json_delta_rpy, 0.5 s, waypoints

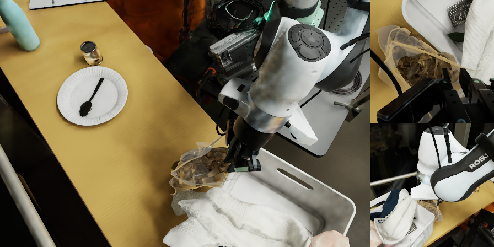R 583 143 218, 31 -5 -95, 61 77 16, 20. Camera 851 221 919, -36 -28 -89, -61 79 0

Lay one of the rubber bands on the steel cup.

{"arm": {"position": {"x": -4.2, "y": -0.6, "z": -3.4}, "rotation": {"roll": 0.1, "pitch": -0.8, "yaw": 0.8}, "grip": 0.21}}
